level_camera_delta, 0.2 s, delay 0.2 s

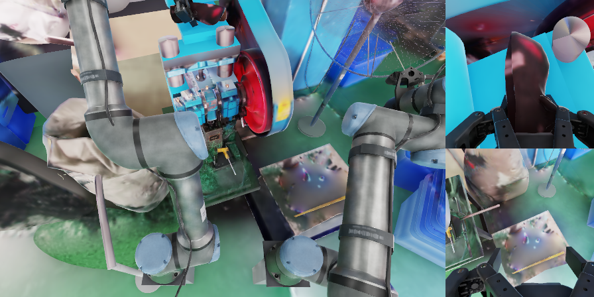R 483 575 483, 2 87 48, 100 -1 -2, 88. L -89 412 774, 39 88 27, 7 26 -96, 54. Camera 1055, 1 84 54, 100 -1 0

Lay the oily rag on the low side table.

L503448465514500501460
